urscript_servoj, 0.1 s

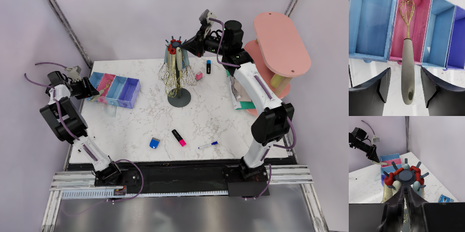R joints 18 101 102 -4 -45 -1, 442 -35 412, 45 89 -2, 89 -45 -3, 6. L joints 32 113 85 -31 38 16, 435 461 114, 67 -31 -68, -6 -93 36, 53. Camera -182 3 956, 48 2 -88, -2 -100 -3
servoj([0.3061, 1.7574, 1.7769, -0.0751, -0.7794, -0.0190]) # right
rq_move(237) # right
servoj([0.5538, 1.9641, 1.4899, -0.5439, 0.6627, 0.2840]) # left
rq_move(95) # left

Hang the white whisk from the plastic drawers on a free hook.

rq_move(248) # right
servoj([0.5401, 1.9697, 1.4489, -0.5169, 0.6661, 0.2740]) # left
rq_move(92) # left
